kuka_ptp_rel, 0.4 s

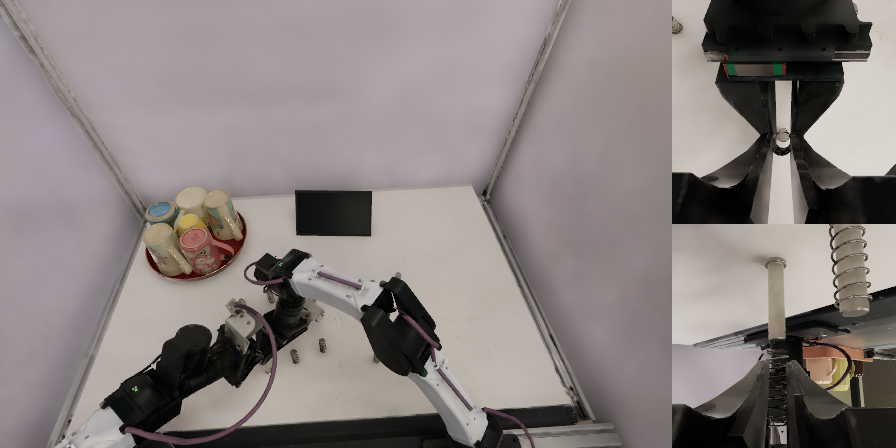R joints 50 132 113 -70 -29 95, 205 120 80, -37 34 -87, -70 -71 2, 14. L joints -40 43 27 -16 3 2, 196 129 118, 59 -58 -56, -70 -71 1, 15. Camera -105 -46 859, 66 -1 -75, -5 -100 -3

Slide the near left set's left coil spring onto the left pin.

R: PTP_REL {A1 -0.34, A2 0.06, A3 0.05, A4 -0.19, A5 0.02, A6 -0.39}
R: GRIP(0.0)
L: PTP_REL {A1 -0.30, A2 0.04, A3 -0.65, A4 1.20, A5 -0.40, A6 0.03}
L: GRIP(12.7)
